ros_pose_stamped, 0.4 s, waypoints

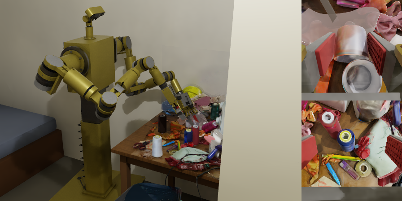R 596 -98 206, 47 22 -85, 42 -91 0, 83. L 601 209 40, 57 -32 -76, -48 -88 1, 41. Camera 990 -1676 884, -32 88 -34, 94 34 0
right_pose: {position: {x: 0.5958, y: -0.0977, z: 0.2057}, orientation: {x: -0.940, y: -0.208, z: -0.264, w: 0.061}}
right_gripper: {position: 0.0830}
left_pose: {position: {x: 0.6015, y: 0.2091, z: 0.0399}, orientation: {x: 0.908, y: -0.230, z: 0.338, w: 0.090}}
left_gripper: {position: 0.0410}

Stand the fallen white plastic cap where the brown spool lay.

right_pose: {position: {x: 0.5964, y: -0.1004, z: 0.2024}, orientation: {x: -0.940, y: -0.209, z: -0.263, w: 0.060}}
left_pose: {position: {x: 0.6077, y: 0.2050, z: 0.1033}, orientation: {x: 0.906, y: -0.230, z: 0.342, w: 0.093}}
left_gripper: {position: 0.0364}
